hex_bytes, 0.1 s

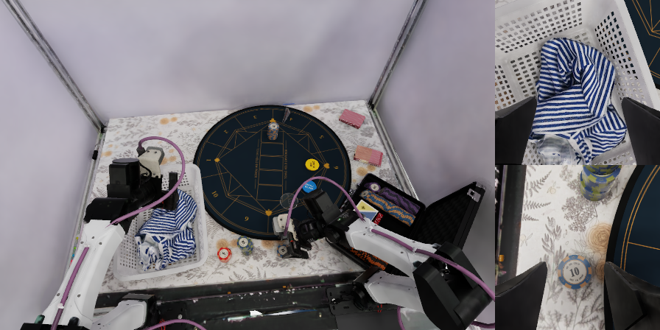R 84 871 267, -80 59 -13, -16 1 99, 60. L -265 745 384, 16 71 69, 98 -3 -19, 88. Camera 930, -2 84 54, 100 2 0

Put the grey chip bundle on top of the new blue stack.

7AA7FA83E80080080050C800800800800800800000
